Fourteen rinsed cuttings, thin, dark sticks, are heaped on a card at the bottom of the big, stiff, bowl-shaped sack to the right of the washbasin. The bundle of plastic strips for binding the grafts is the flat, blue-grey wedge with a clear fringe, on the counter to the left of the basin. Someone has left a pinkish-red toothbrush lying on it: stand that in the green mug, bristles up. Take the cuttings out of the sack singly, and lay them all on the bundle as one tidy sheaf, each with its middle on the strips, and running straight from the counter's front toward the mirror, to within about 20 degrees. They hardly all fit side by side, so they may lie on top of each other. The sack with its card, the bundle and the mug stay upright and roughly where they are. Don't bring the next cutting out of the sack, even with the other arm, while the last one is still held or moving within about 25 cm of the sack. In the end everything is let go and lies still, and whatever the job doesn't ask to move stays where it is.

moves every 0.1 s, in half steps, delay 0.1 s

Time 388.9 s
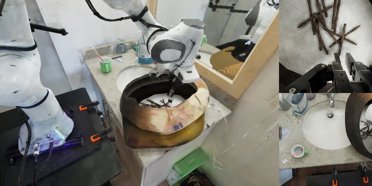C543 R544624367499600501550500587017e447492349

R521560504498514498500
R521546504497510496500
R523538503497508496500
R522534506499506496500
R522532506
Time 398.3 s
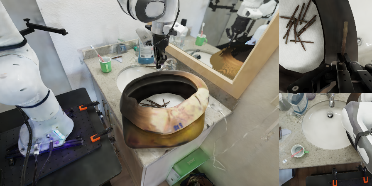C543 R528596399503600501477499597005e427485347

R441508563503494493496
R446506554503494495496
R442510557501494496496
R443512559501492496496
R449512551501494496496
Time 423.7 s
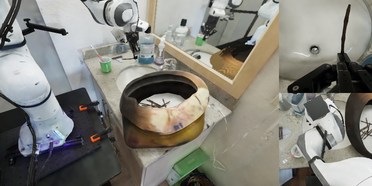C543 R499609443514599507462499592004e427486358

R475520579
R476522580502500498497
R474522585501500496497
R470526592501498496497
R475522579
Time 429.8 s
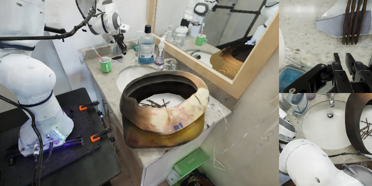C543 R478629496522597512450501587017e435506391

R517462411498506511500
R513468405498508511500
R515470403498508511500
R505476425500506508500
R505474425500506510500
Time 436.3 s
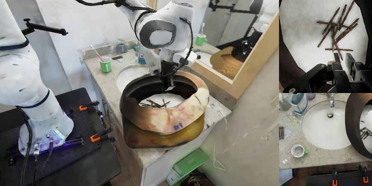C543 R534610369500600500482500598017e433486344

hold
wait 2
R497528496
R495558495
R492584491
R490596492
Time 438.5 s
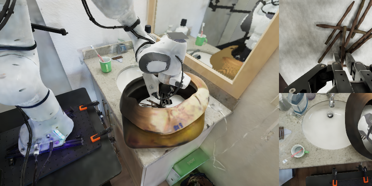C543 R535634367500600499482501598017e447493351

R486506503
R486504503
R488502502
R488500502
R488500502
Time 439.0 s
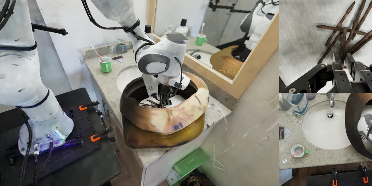C543 R535635367500600500482500598017e447493351

R488500502
R490500502
R490500502
R492500502500500502484
R496500499500500502484
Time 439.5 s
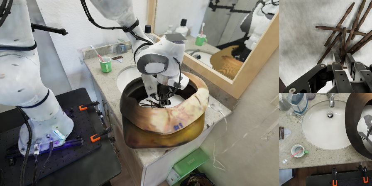C543 R534635367501600500482500598015e447493351

R498500498498500502487
R501500494
R503500493
R503500493
R503500493
R503500493
R503500493
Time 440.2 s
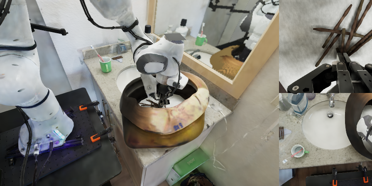C543 R533635368500600501482499598005e447492351

R505500495
R505472497
R508444498
R509408502
R510378510
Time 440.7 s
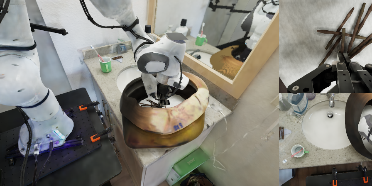C543 R533633366497600500482500598005e445492350

R510358518
R509348523501502494496
R506388519501502494496
R505430515501504494496
R504468509499504496496
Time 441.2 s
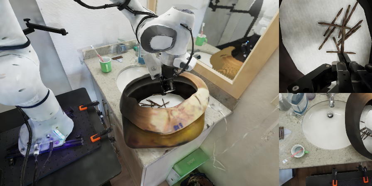C543 R534612368498600501480499598005e434487345

R506490507
R506496509
R508494509
R508494509
R509494506
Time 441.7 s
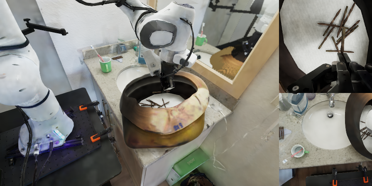C543 R533610368498600500481499598005e433486344

R509496504
R508496500
R506498501
hold
hold
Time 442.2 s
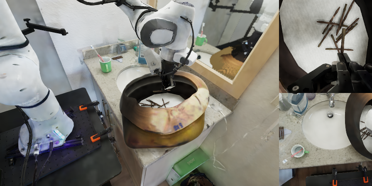C543 R534609369499600500482500598005e432486344

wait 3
R492472512500496500496
R484442522
R464422542500492500496
R444410556500492502496
R428428566500490502496
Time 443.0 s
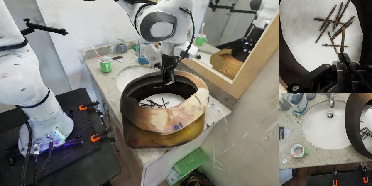C543 R534603373501600500479500598005e430485343

R420448567500492502496
R427474552498494502496
R423492550499494504496
R421502551499494504496
R430502545499494504496
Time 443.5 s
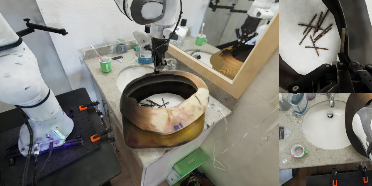C543 R524595386501600500475500597005e421483341

R429504551498494502496
R428504556500494502496
R434504548
R435508554500496502496
R437510560500496502496
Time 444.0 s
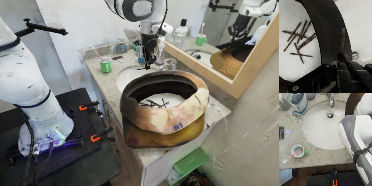C543 R514596397500600499471501596005e419483342

R444512554
R445516560502496500496
R446520566502496500496
R453520559502496502496
R452524565502496502496
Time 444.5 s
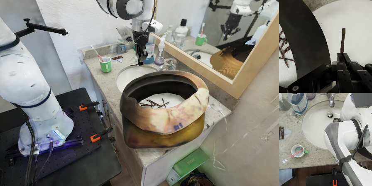C543 R505598408501600499467502595005e418483343

R453530571503496504496
R460530563
R459534570503498504496
R461534577503498504496
R461534577503496505496
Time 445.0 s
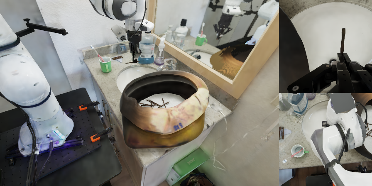C543 R498602420502600498464502593005e419483347

R460534586503496505496
R463534589503496505496
R462536595503498505496
R470530573501500506496
R470530575501498506496
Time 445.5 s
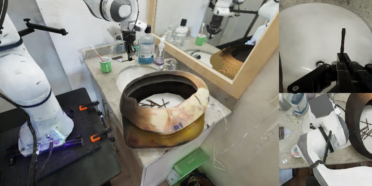C543 R491607434502600499461502592005e422485353

R471532577
R467534586501496504496
R474530571
R472532573
R472532575501498504496
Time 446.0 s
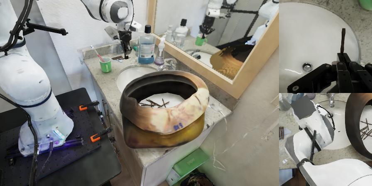C543 R485612447501600500458501591005e426487360

R470534584500496502496
R477530568
R476532572498496502496
R475534577
R470536586498496502496
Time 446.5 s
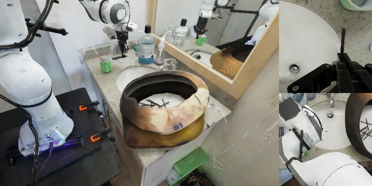C543 R479616459500600500456500590005e429490368

R475530568
R474532571498496502496
R472534575498496502496
R468536584498496502496
R475530568
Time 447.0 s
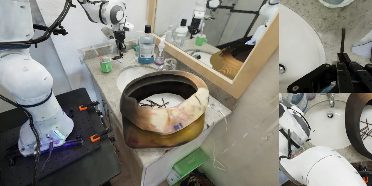C543 R474621472501600500453500588005e432495376

R474534571499496504496
R475536568
R477536568497496505496
R480530553
R488536539
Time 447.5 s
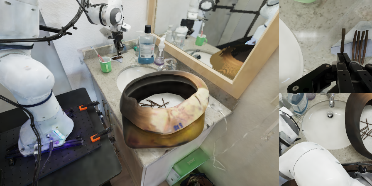C543 R469626484501600501451499587005e434501385

R495538526
R498538519
R499534515
R498530513
R498526513
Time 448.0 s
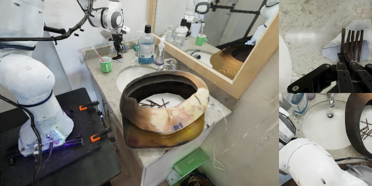C543 R468632488500600500450500587005e436506390

R498524513
R498524513
R498524513
R500520510
R500514508
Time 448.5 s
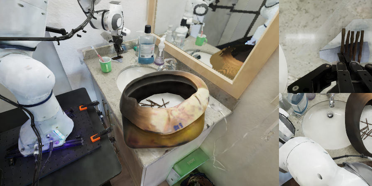C543 R467635489499600499450500587005e437508392

R501510506
R501506506
R501506506
R501506504
R501508504
R500506502
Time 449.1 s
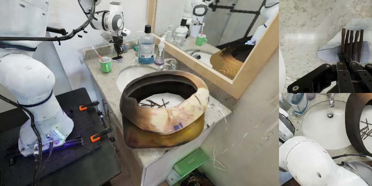C543 R467636490499600499450500587005e437509393

hold
hold
hold
hold
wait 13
R498498498500500500514
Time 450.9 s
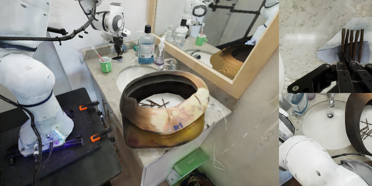C543 R467637491499600499451500587005e437510393

R498498498500500500512
R498498498500500500510
hold
hold
hold
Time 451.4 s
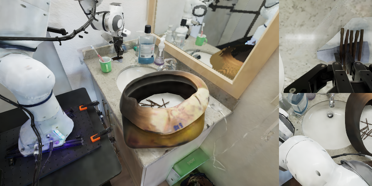C543 R467637491499600499450500587016e437510393

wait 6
R503466493
R504434489
R518416468
R528410445
R534428426502496502500
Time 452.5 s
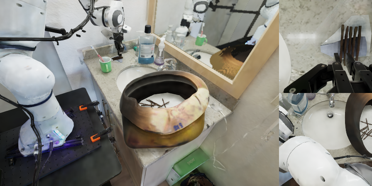C543 R469628489500600499451501587016e436506390

R535448413502494502500
R534464407503494504500
R517480433503494504500
R517480435503494505500
R522478436505492503500
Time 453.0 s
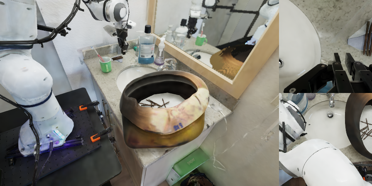C543 R478619475501600498451503587016e435498379

R530474429505492503500
R525478444505494503500
R529476441505494503500
R530474437507494503500
R534472428507494503500
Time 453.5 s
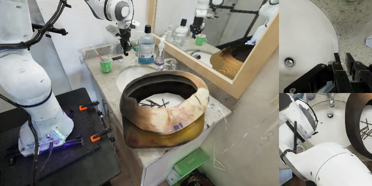C543 R483615463500600497450503587016e433493371

R527476443507494503500
R529474441506494501500
R530472439504494501500
R535470430505494503500
R528476445505494503500
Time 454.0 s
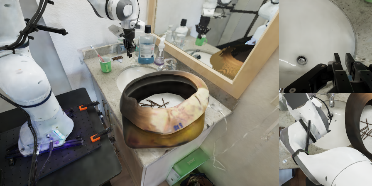C543 R490611451501600497449503586016e430489364

R529474443507494503500
R528472439507494503500
R533468430505494503500
R526474446505494503500
R527472443505494503500
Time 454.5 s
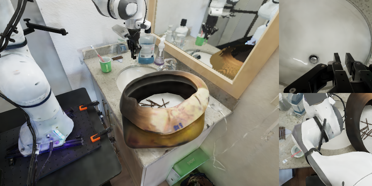C543 R497606438501600497449503586016e428487358

R531472441507494503500
R532470438507492503500
R537468431507492503500
R539468429507494503500
R531474443507494503500
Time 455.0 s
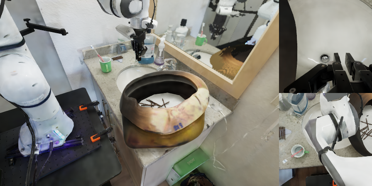C543 R504601425500600497448503585016e425485352

R533476442507494503500
R535476440507492503500
R532480449506492501500
R535480442506494501500
R538480437506494501500
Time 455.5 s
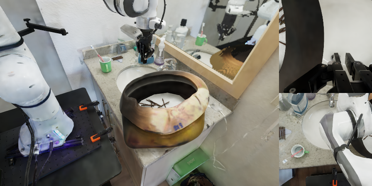C543 R511598412500600497447503585016e423484348

R534482444506494501500
R539482439506492501500
R540484435506492501500
R535486444506492501500
R541490439506492501500
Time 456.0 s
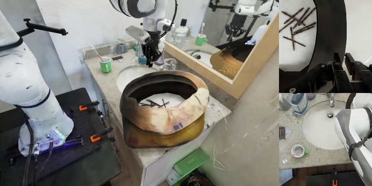C543 R518595399500600498446502584016e422484344

R544492436504492499500
R540492445504492499500
R543500442504492499500
R548506437504492499500
R546508446504492499500
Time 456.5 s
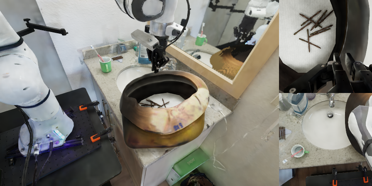C543 R524595387499600498445501584016e423483342

R548526447504492499500
R548540456504492499500
R549550461504492497500
R543542479504494497500
R538542488505494497500
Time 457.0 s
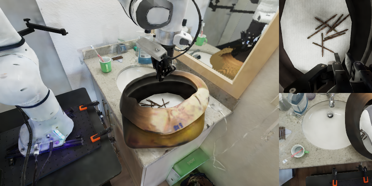C543 R528599375498600498444501583016e425484342

R536538495505494495500
R534536495505494495500
R532534496505496495500
R530532496505496497500
R530528498505496497500
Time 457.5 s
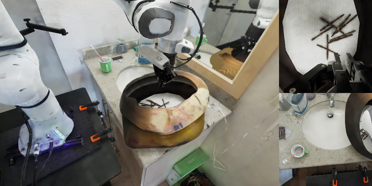C543 R531604372498600497444501583016e429485343

R530526498507496496500
R530526498507496494500
R530524498507496494500
R527520501505496495500
R525514503505494495500
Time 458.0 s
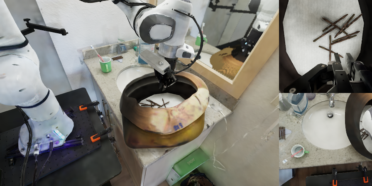C543 R532608371498600498444501583016e431485344

R524510505505494495500
R524508505505496495500
R524508505505496495500
R524508505505496495500
R519508504505496497500
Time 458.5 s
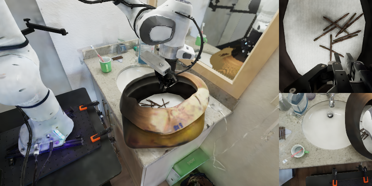C543 R533608371499600498444501583016e432486344

R513506503
R509502504
R505498505
R503496505
R503496505
